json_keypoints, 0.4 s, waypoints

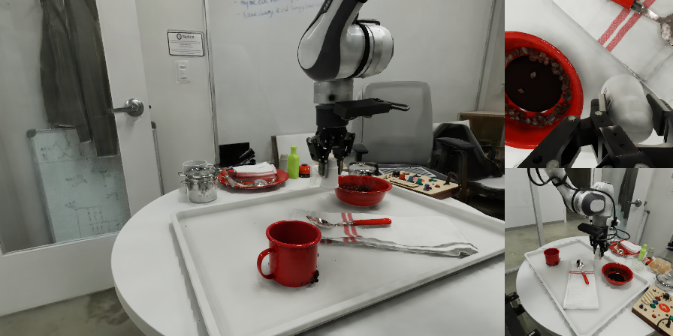R 629 -4 118, 0 -2 -100, 2 100 -2, 38. Camera 129 483 311, 85 -46 -26, -48 -88 -3
{"arm": {"points": [628.8, -0.9, 237.8, 628.6, -32.7, 118.5, 629.9, 25.6, 117.2]}}

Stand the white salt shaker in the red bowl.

{"arm": {"points": [633.7, -59.9, 251.4, 633.2, -69.8, 131.3, 633.8, -49.4, 131.4]}}
